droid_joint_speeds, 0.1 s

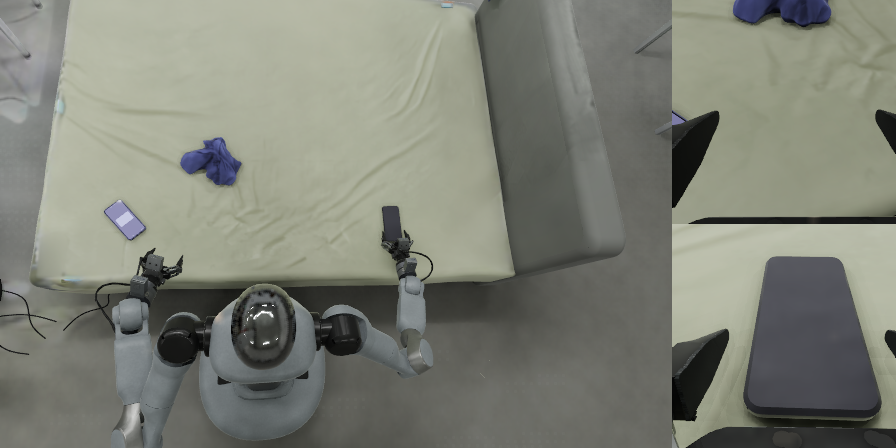R joints -89 41 33 70 49 15 -20, 420 -568 25, 90 4 -43, 5 -100 1, 98. L joints 120 -68 -70 -137 -27 29 28, 297 331 213, 78 -22 -59, -27 -96 1, 98. Camera -7 1 1723, 26 -17 -95, -4 -98 17

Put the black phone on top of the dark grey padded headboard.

[0.16, 0.23, -0.01, -0.38, 0.00, 0.61, -0.34, 0.00, 0.00, 0.00, 0.00, 0.00, 0.00, 0.00, 0.00, 0.00]
